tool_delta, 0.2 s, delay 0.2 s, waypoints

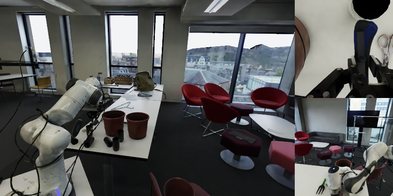R -507 630 1303, -1 100 -3, -100 -1 5, 26. Camera 735, 1 28 96, 100 -3 0

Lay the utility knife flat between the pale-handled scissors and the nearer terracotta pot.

R483500559502497507474
